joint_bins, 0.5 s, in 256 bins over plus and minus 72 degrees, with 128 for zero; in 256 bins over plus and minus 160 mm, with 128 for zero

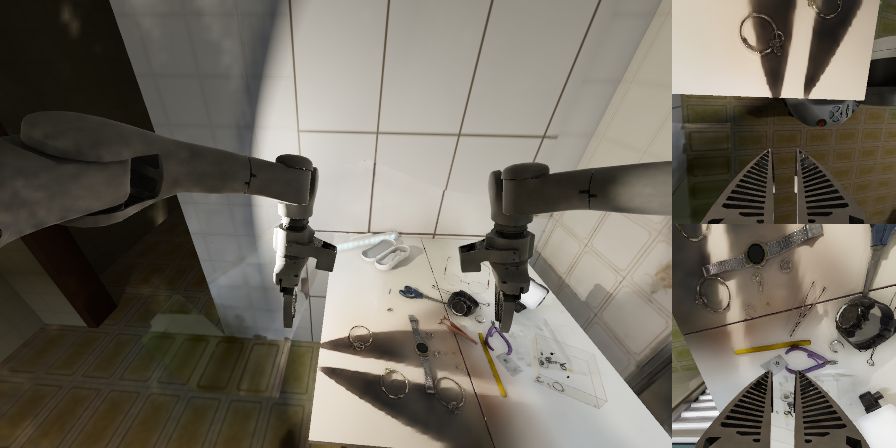R joints 48 -55 -117 -96 11 -56 78, 467 -375 103, -18 -17 -97, 95 -30 -13, 29. L joints -44 24 112 -82 -24 52 -78, 482 135 98, -22 10 -97, -97 2 23, 29. Base. Camera 48 26 648, 84 0 -54, 0 -100 1

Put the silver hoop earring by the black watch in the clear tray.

116 131 146 145 144 101 114 63 128 128 128 128 128 128 128 62 128 128 128
